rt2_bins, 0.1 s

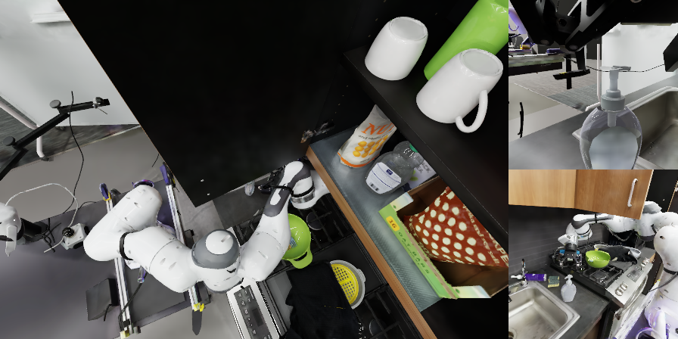R 492 102 309, -60 57 -57, 69 72 -1, 77. Camera 293 -342 1357, 17 42 -89, 93 -37 0

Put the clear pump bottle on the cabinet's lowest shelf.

0 128 129 126 128 128 130 33
